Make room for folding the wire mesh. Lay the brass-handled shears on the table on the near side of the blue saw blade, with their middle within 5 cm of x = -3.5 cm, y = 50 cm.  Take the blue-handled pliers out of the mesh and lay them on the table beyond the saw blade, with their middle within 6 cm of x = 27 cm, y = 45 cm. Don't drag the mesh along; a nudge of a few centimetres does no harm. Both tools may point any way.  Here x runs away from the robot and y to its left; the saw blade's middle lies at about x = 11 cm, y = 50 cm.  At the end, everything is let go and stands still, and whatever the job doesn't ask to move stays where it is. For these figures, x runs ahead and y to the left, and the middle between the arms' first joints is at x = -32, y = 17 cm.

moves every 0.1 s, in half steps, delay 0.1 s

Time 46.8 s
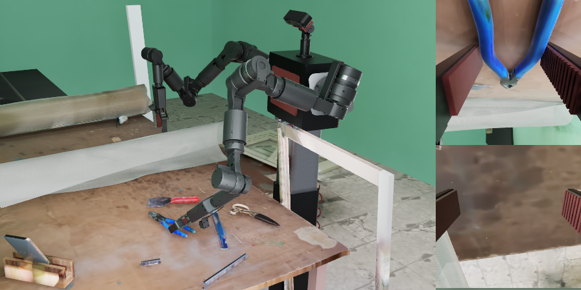C520 R433683808503600502463499593087e464650847 L466705620442566548436500423054e518577619

hold
hold
hold
L501498498500500500527
L501496498500500500527
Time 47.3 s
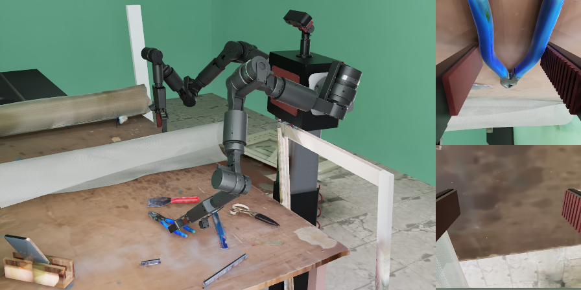C520 R433683808503600502463499593087e464650847 L466705620442565549436500423054e518577619

L504486495500500500525
L507478494500500500509
L507472494
L508474495
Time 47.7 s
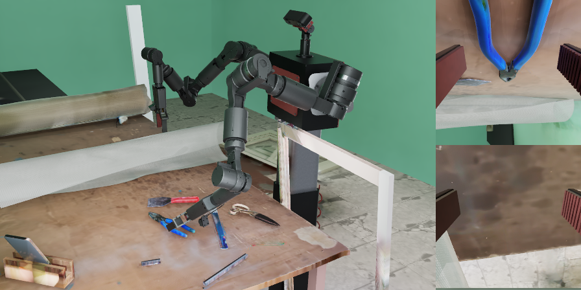C520 R433683808503600502463499593087e464650847 L466701619441565549436499423080e518575618

L507474492
L507474492
L507474492
L507474492
